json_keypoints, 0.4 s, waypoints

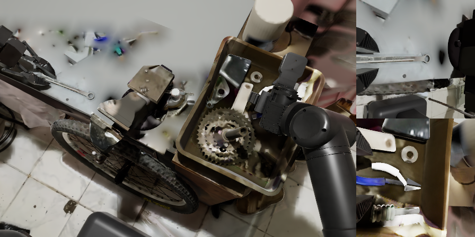R 623 -192 794, 47 5 -88, 12 -99 0, 61. L 406 428 750, 4 -71 -71, -100 -5 0, 25. Camera 233 -100 1569, 28 13 -95, 46 -89 1
{"right": {"points": [566.5, -198.6, 899.5, 617.7, -151.9, 793.5, 627.4, -232.2, 793.7]}, "left": {"points": [402.0, 512.6, 834.6, 383.7, 426.7, 749.6, 428.8, 429.0, 749.7]}}

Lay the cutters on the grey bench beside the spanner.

{"right": {"points": [584.0, -195.5, 868.8, 635.1, -148.8, 762.7, 644.4, -230.0, 762.8]}, "left": {"points": [402.2, 512.6, 834.6, 383.4, 426.7, 749.7, 429.6, 429.0, 749.7]}}
